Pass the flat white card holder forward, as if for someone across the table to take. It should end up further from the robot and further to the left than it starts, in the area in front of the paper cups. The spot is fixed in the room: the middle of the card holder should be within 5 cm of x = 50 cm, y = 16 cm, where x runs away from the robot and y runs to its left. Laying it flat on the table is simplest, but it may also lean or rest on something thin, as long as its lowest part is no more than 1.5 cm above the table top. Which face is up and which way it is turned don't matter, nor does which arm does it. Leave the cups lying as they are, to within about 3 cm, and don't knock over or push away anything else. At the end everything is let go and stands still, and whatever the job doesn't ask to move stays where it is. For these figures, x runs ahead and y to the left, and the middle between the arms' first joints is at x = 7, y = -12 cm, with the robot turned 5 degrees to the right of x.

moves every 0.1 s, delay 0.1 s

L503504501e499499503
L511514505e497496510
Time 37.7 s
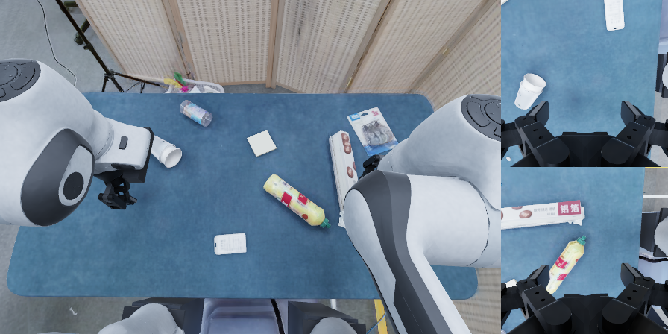C569 R559642287499600498496498400085e554557170 L438640299501600501493501400085e428555182

L523530509500498501500e495491522
L539551510500497501500e494486536
L554571506499495501500e494483549
L564586498498495501500e498482561
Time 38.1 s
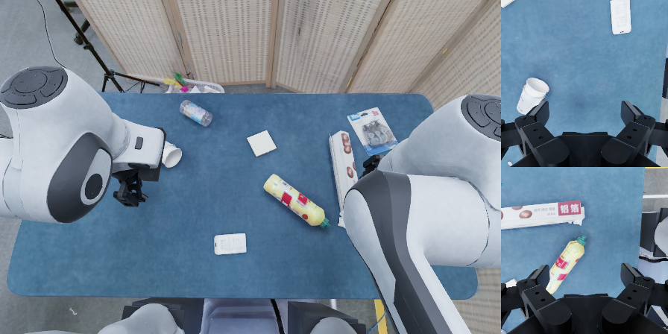C569 R559642287499600498496498400085e554557170 L445649303501600503495503400085e427553189

L570596488498494501500e504483569
L571600475498494501500e513486574
L567599462498493501500e521491574
L560594451498493501500e529496571
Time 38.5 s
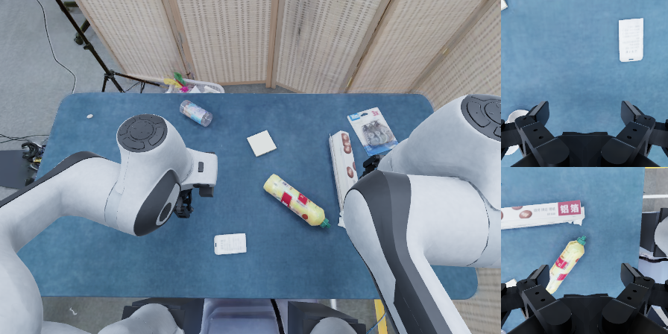C569 R559642287499600498496498400085e554557170 L466677298500600502499502400085e429549206

L550586444499493500500e534501564
L539575442499494500500e537505556
L528562445499495500500e536507546
L519547453499495500500e531508535
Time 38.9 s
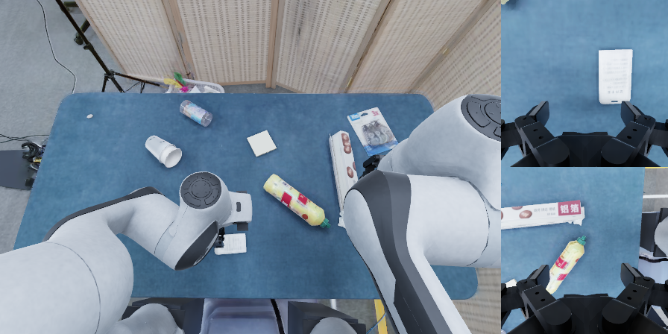C569 R559642287499600498496498400085e554557170 L480700282500600500504500400085e438549223

L511532467499496500500e522506523
L506517480e513504513
L502508490
L501502495
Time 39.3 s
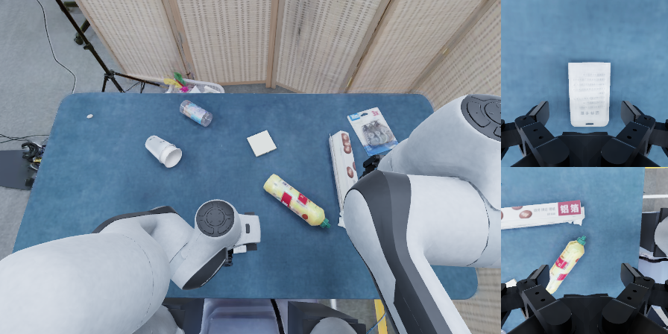C569 R559642287499600498496498400085e554557170 L483708275499600499506499400085e444550230

L500501496
L500500496
L500501496
L500501496
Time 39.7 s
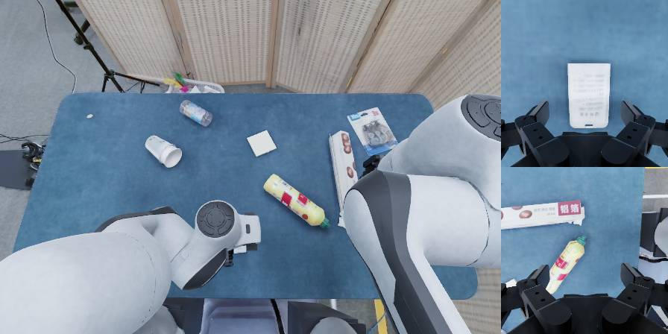C569 R559642287499600498496498400085e554557170 L483708275500600499507499400085e444550230

L499501496
L499500498
hold
hold
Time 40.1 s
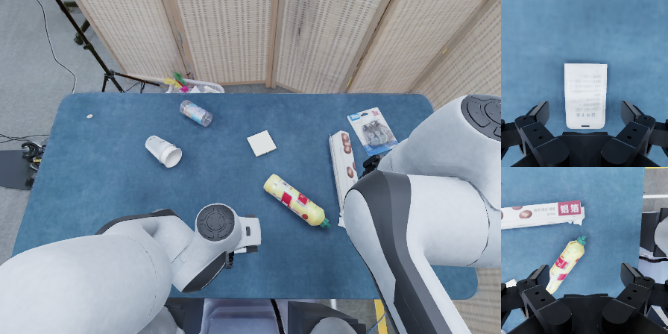C569 R559642287499600498496498400085e554557170 L483708274500600499508499400085e444550230

hold
hold
hold
hold
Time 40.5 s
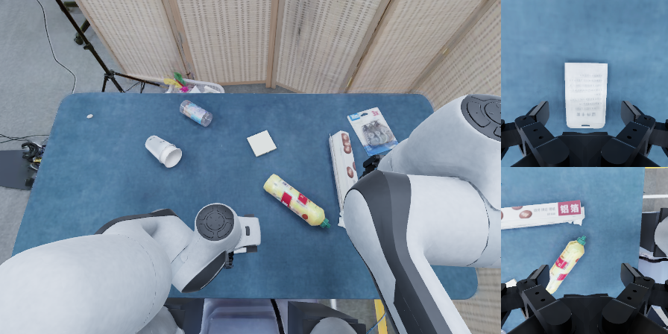C569 R559642287499600498496498400085e554557170 L483708274500600499508499400085e444550230

L501503500501501500491
L501507500501501500491
L501508499500500500494
L500511498
L500512499
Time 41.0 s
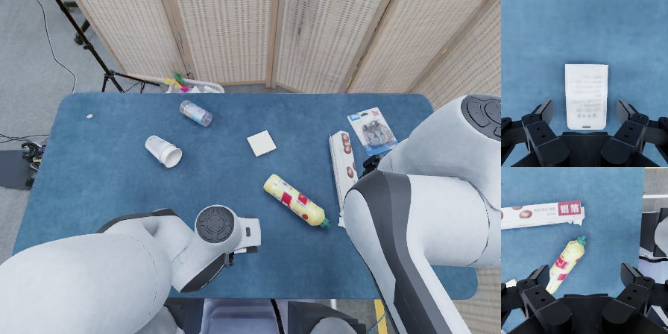C569 R559642287499600498496498400085e554557170 L483709274500600501507501400076e445551231

L501513499
L501513500
L501512500
L501510501
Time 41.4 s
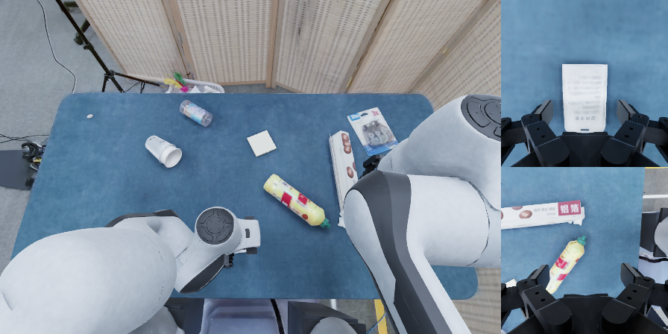C569 R559642287499600498496498400085e554557170 L483711273500600500507500400076e446552233

L502508501
L502506502500500500492
L503505502500500500492
L503505502500500500489
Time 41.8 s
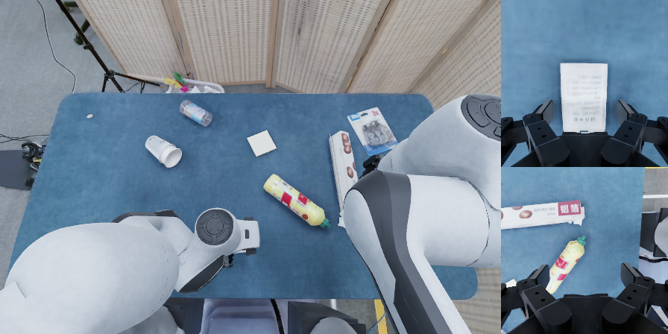C569 R559642287499600498496498400085e554557170 L483712273500600501507501400068e447552235

L502505501499500500495
L502504501
L502503502
L502502502
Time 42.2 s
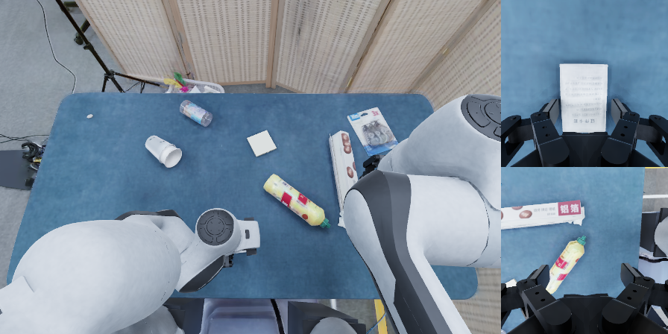C569 R559642287499600498496498400085e554557170 L483713273500600500507500400063e448553236

L501501501
hold
hold
hold
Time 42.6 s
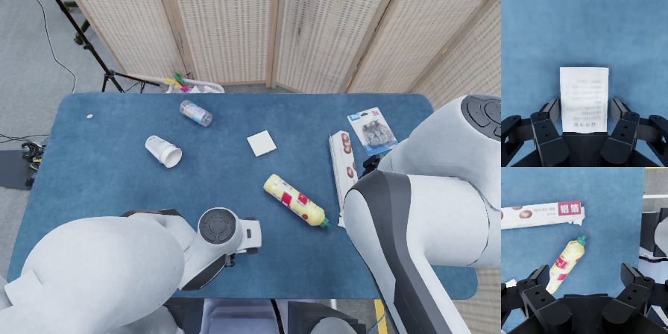C569 R559642287499600498496498400085e554557170 L484713273500600500508500400063e449553237

L499499501
L499499501500500500494
L499499500500501500494
L499499500500501500483
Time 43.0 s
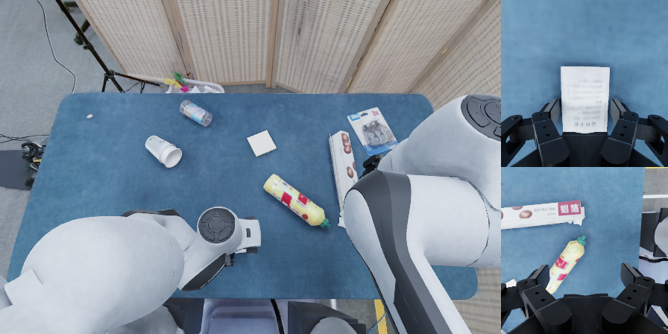C569 R559642287499600498496498400085e554557170 L484713273500600500508500400057e449553237

L499499500500500500487
L500499500500500500490
L499499499500500501492
L499499499500500501492
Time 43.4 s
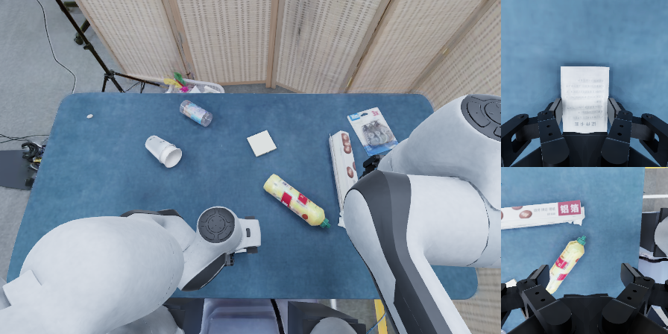C569 R559642287499600498496498400085e554557170 L483713274500600500508500400052e448553237

L499499499500500501492
hold
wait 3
L501499498
L501499498
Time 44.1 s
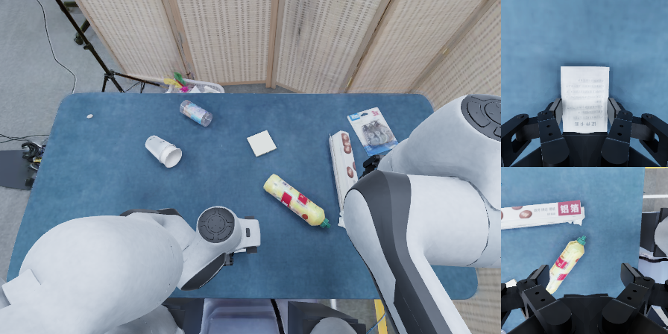C569 R559642287499600498496498400085e554557170 L483713274500600500507500400052e448553237

hold
hold
hold
hold
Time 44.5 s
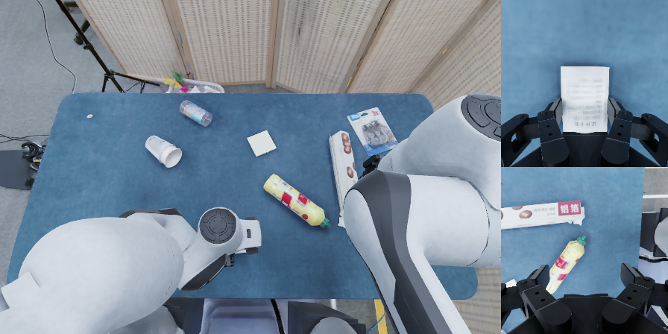C569 R559642287499600498496498400085e554557170 L483713273499600500508500400052e448553236

hold
L496489504
L492479507
L475469518
L460462527
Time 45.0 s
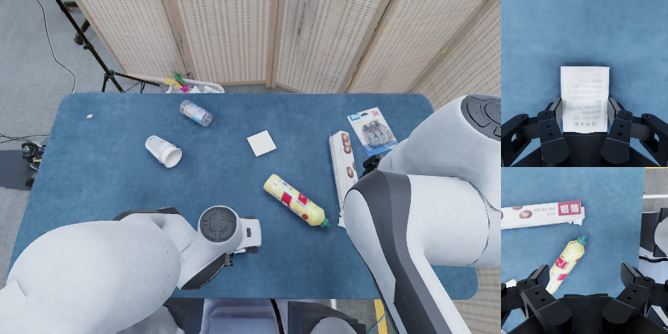C569 R559642287499600498496498400085e554557170 L482710274498600499508499400052e445551232

L443465536
L433470538
L428479538
L428487537
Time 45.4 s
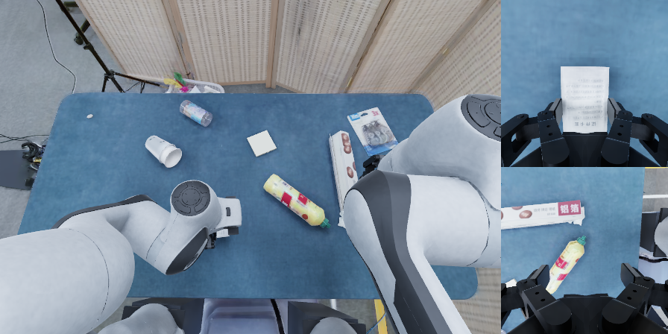C569 R559642287499600498496498400085e554557170 L466700287499600499510500401052e435549225

L429494537501503499490
L430499539500503499490
L431504542500503500490
L431508544500503500490
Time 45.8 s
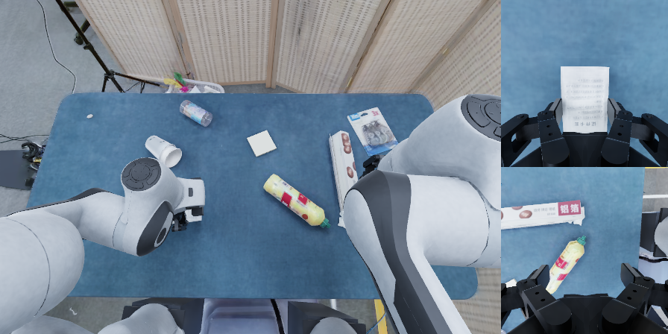C569 R559642287499600498496498400085e554557170 L446698297501600501511501401052e430549225

L432517544499503501490
L434524544499503501490
L444532538498503501490
L453538534
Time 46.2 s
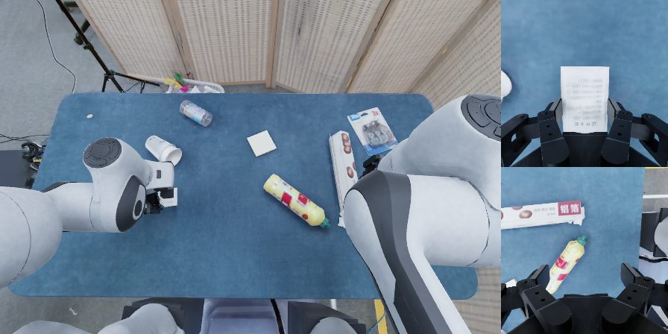C569 R559642287499600498496498400085e554557170 L427700308501600500510500400052e429550234

L468538525
L479537518
L488531511
L493525508
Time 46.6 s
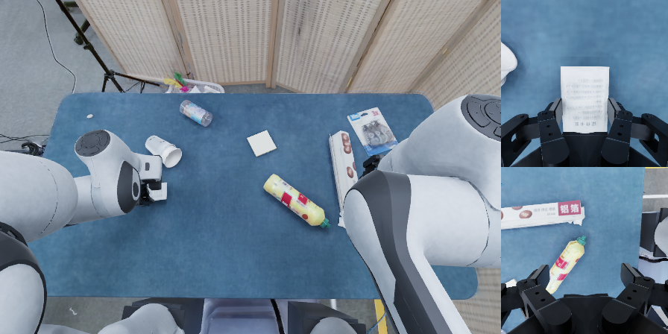C569 R559642287499600498496498400085e554557170 L420707313500600498509498400052e432554246

L495520506
L495517506
L494514505
L494512505
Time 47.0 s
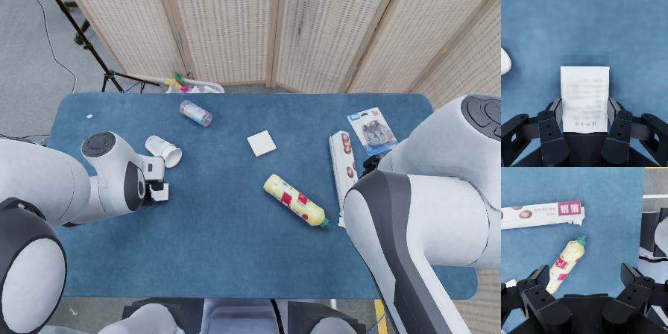C569 R559642287499600498496498400085e554557170 L420711313500600498508498400052e433556250

L494510504
L495509504
L495508504
L495508504
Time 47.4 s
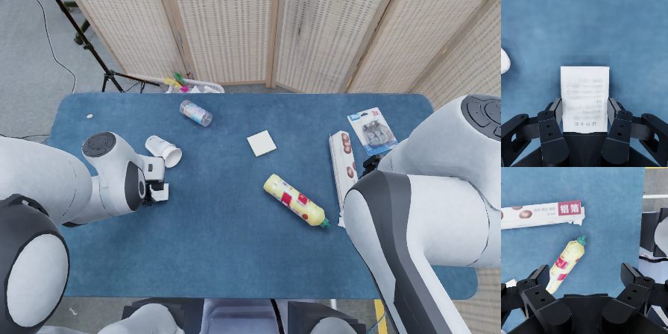C569 R559642287499600498496498400085e554557170 L420711314500600498508498400052e433556251

L495508503
L496506502
L498504501
hold
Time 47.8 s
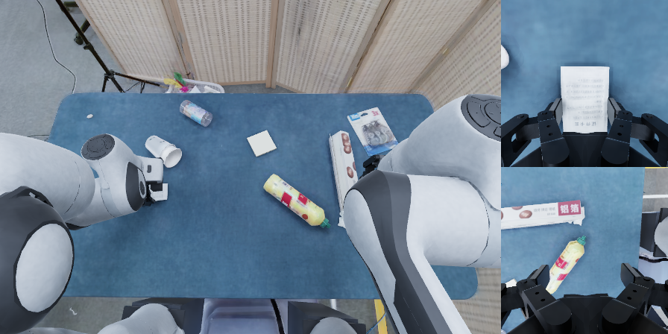C569 R559642287499600498496498400085e554557170 L419713314500600499508499400052e433557253

hold
hold
hold
hold
L501499499500499500516
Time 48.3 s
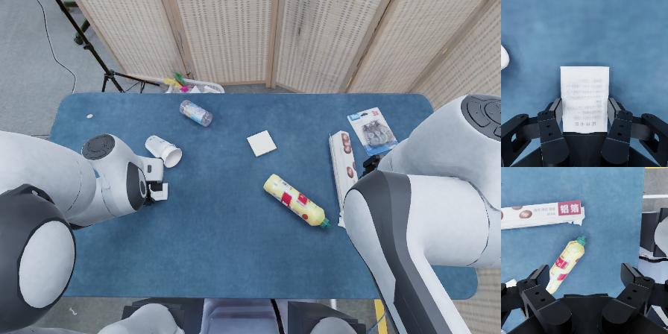C569 R559642287499600498496498400085e554557170 L419713315500600500507500400052e433558253

L501499499500499500516
L501497499500499500522
L501495499500499500519
L501483499500499500512
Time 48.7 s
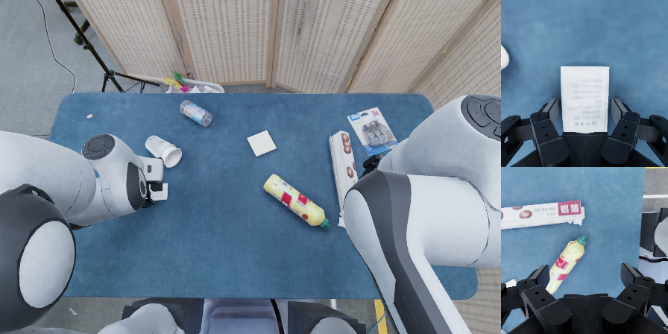C569 R559642287499600498496498400085e554557170 L419713315500600500507500400073e433557253

L501471499
L501452497
L503437492
L504430486
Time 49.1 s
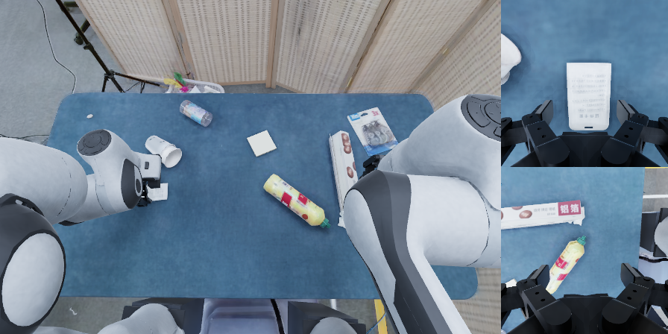C569 R559642287499600498496498400085e554557170 L418706316499600500507500400075e431554245

L505430479
L505442473500499499509
L505454470500499499509
L503470472500499500507
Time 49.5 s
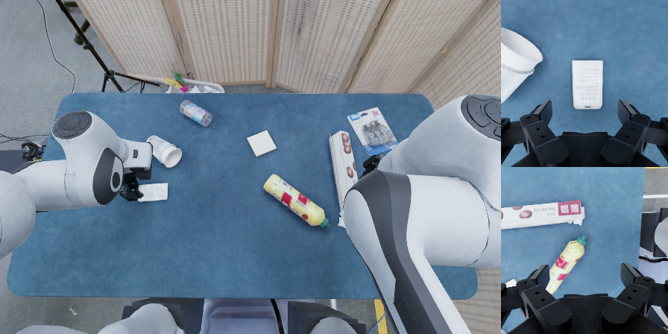C569 R559642287499600498496498400085e554557170 L419688315500600501506501400085e426549228

L501481475
L499490480
L498495484
L497497487
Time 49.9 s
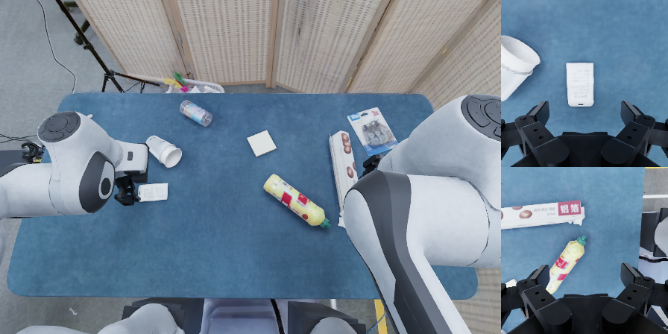C569 R559642287499600498496498400085e554557170 L420684311501600502506502400085e424548219

L497497488498498502500
L497497491
L498497494
L498498497
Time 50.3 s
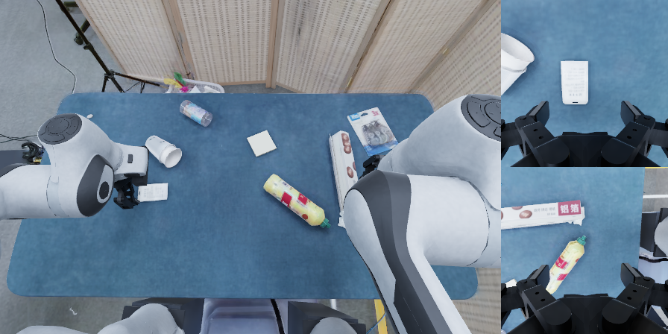C569 R559642287499600498496498400085e554557170 L419684309500600500508500400085e424548217

hold
hold
hold
hold
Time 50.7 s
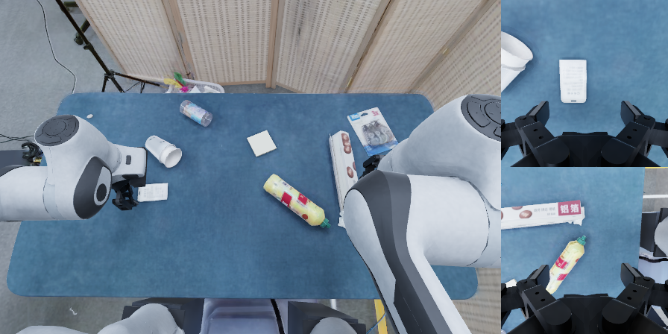C569 R559642287499600498496498400085e554557170 L419683308500600500508500400085e423548216

hold
hold
hold
hold
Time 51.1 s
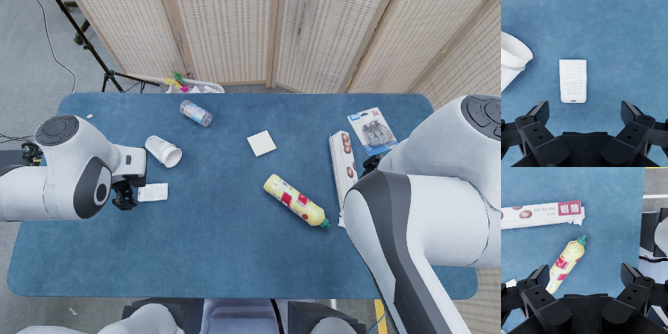C569 R559642287499600498496498400085e554557170 L419683308500600500508500400085e423548216

hold
hold
hold
hold
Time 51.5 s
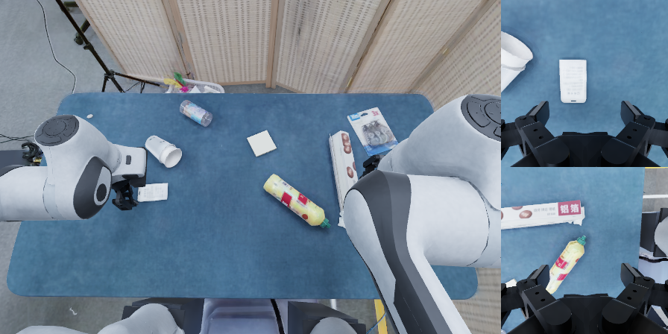C569 R559642287499600498496498400085e554557170 L419683308500600500508500400085e423548216

hold
hold
hold
hold
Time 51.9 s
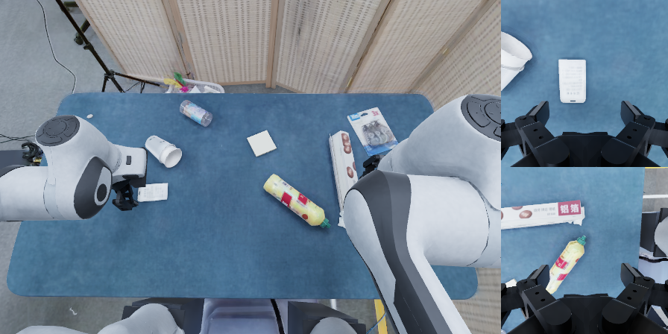C569 R559642287499600498496498400085e554557170 L419683308500600500508500400085e423548216

done
